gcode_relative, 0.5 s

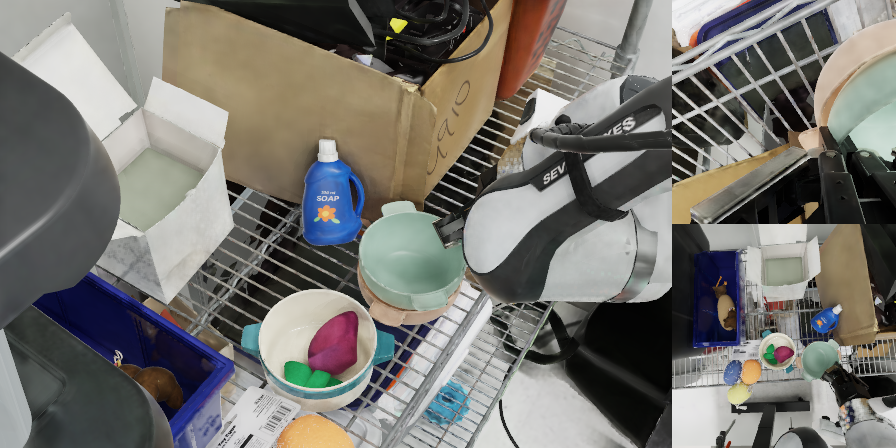R 626 -252 82, 48 -6 -88, 34 93 12, 5. Camera 352 328 872, 38 -50 -78, -80 -60 0

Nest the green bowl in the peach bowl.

G91 G1 X-0.3 Y-0.3 Z-0.9 A0.1 B0.0 C-0.1 S0.3
